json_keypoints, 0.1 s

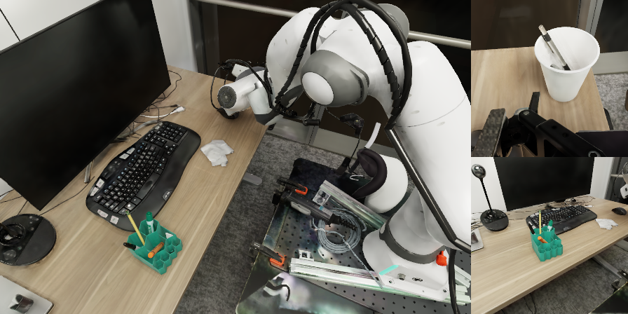R 588 -419 117, 1 -83 -56, -100 -1 -1, 88. Camera 257 453 831, 29 -57 -77, -89 -45 0
{"arm": {"points": [587.5, -319.0, 184.0, 642.4, -418.3, 117.2, 534.3, -418.8, 116.6]}}

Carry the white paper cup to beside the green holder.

{"arm": {"points": [598.3, -318.5, 168.7, 651.9, -422.4, 108.2, 543.9, -422.1, 108.3]}}
